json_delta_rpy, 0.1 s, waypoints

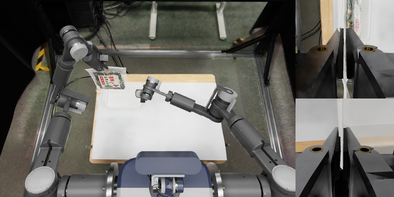R 577 89 104, 51 9 -86, 0 99 11, 2. L 544 251 421, 20 -18 -96, -98 0 -20, 2. Camera -47 39 1350, 42 1 -91, 0 -100 -1

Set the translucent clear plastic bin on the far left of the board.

{"right": {"position": {"x": -0.3, "y": 0.0, "z": 0.1}, "rotation": {"roll": 0.3, "pitch": 0.0, "yaw": -0.5}, "grip": 0.00}, "left": {"position": {"x": -0.2, "y": -0.1, "z": -0.3}, "rotation": {"roll": -0.2, "pitch": -0.2, "yaw": 0.4}, "grip": 0.00}}
